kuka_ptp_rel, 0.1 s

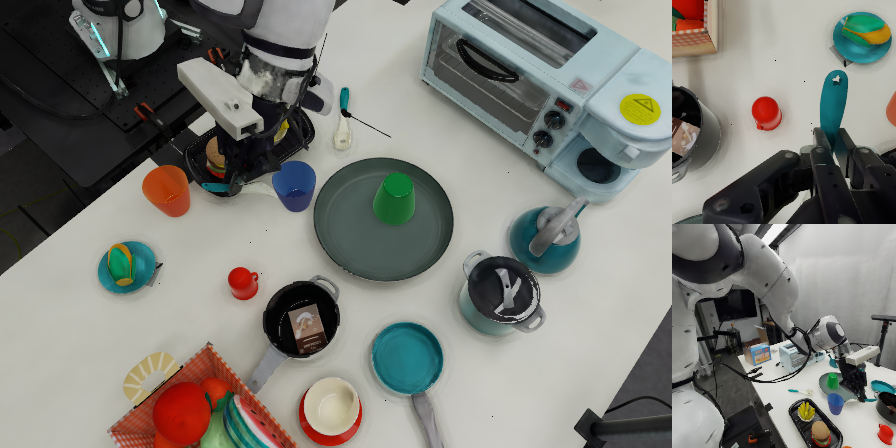R joints 28 10 -35 -127 -36 132 -61, 525 -166 191, -4 -53 -85, -99 16 -5, 12. Camera 910 -370 857, -30 34 -89, 75 66 0

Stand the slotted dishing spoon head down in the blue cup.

PTP_REL {A1 1.53, A2 0.55, A3 0.66, A4 0.43, A5 -2.10, A6 -2.07, A7 2.12}
GRIP(0.0)
